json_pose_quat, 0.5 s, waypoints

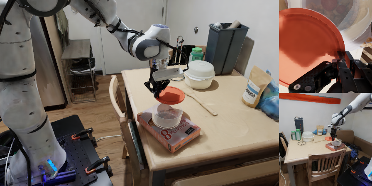R 551 -16 151, 1 -1 -100, -98 20 -1, 9. Camera 70 -615 688, 44 70 -56, 85 -53 0
{"arm": {"position": [0.551, -0.016, 0.151], "rotation": [0.000, 0.631, -0.776, 0.005], "gripper": 0.009}}

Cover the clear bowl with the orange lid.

{"arm": {"position": [0.490, -0.070, 0.164], "rotation": [-0.015, 0.636, -0.771, 0.021], "gripper": 0.000}}
